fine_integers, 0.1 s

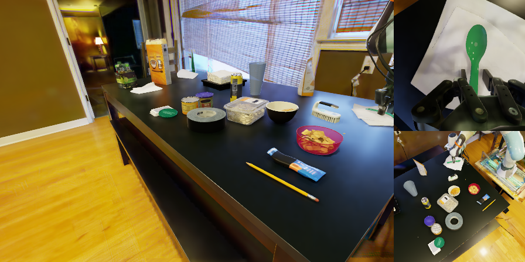R 267 -485 20, 0 0 -100, 52 85 0, 35. Camera 170 510 324, 72 -54 -45, -62 -78 -6
26684,-48498,1997,8518,30214,5,3459

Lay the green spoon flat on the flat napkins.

26759,-47945,7173,8535,30225,-3,4452
